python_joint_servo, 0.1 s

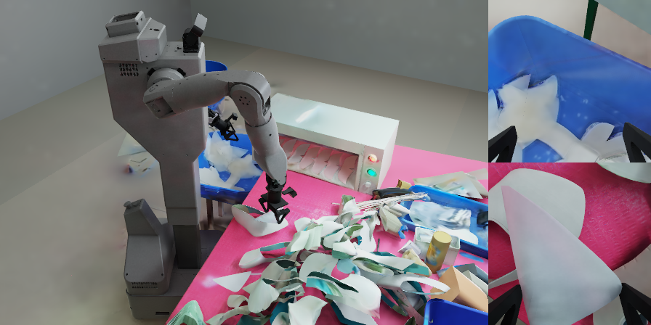R joints 59 -147 -4 112 -119 -20 -4, 431 -336 122, -1 0 -100, 55 -83 -1, 84. L joints -47 2 28 -121 12 31 14, 249 450 43, 71 15 -69, 20 -98 0, 90. Torso joints -243. Base. Camera 323 -1687 1315, -1 83 -56, 100 1 0
right.servo_j([1.028, -2.574, -0.066, 1.948, -2.083, -0.351, -0.076])
right.gripper.move(0.084)
left.servo_j([-0.828, 0.031, 0.491, -2.105, 0.212, 0.542, 0.238])
left.gripper.move(0.090)
torso.move(-0.243)
base.move(0.000, 0.000, 0.000)

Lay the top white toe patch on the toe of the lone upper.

right.servo_j([1.028, -2.676, -0.036, 1.938, -2.142, -0.300, -0.030])
right.gripper.move(0.081)
left.servo_j([-0.830, 0.031, 0.495, -2.115, 0.214, 0.548, 0.239])
left.gripper.move(0.089)
torso.move(-0.246)
